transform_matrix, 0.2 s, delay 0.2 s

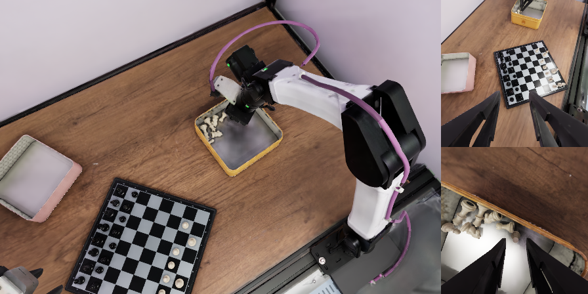R 440 -240 33, 27 17 -95, 51 -86 -1, 31. L 258 272 204, 27 -61 -75, -91 -42 2, 43. Camera 152 -9 750, 29 -19 -94, -52 -86 2
right matrix: 0.816 0.510 0.273 0.440 0.481 -0.860 0.168 -0.240 0.321 -0.006 -0.947 0.033; gripper: 0.031
left matrix: 0.325 -0.906 0.272 0.258 -0.672 -0.423 -0.607 0.272 0.665 0.015 -0.747 0.204; gripper: 0.043

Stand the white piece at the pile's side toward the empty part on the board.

right matrix: 0.814 0.504 0.290 0.444 0.476 -0.864 0.166 -0.238 0.334 0.003 -0.943 0.031; gripper: 0.032
left matrix: 0.326 -0.906 0.270 0.258 -0.672 -0.423 -0.608 0.272 0.665 0.016 -0.747 0.204
